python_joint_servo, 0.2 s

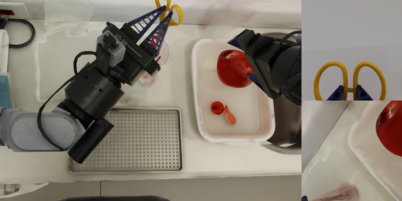R joints -34 -82 -8 -119 -84 88 -1, 421 -312 242, 57 10 -82, -61 -61 -50, 91. L joints -69 41 -68 -118 -43 50 -15, 461 -124 349, 68 -65 34, -69 -72 2, 15. Camera 159 -22 837, 27 -14 -95, -3 -99 13
right.servo_j([-0.587, -1.428, -0.133, -2.078, -1.465, 1.530, -0.019])
right.gripper.move(0.091)
left.servo_j([-1.211, 0.723, -1.185, -2.058, -0.758, 0.874, -0.267])
left.gripper.move(0.015)

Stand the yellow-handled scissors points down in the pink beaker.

right.gripper.move(0.092)
left.servo_j([-1.203, 0.742, -1.196, -2.076, -0.740, 0.875, -0.258])
left.gripper.move(0.000)
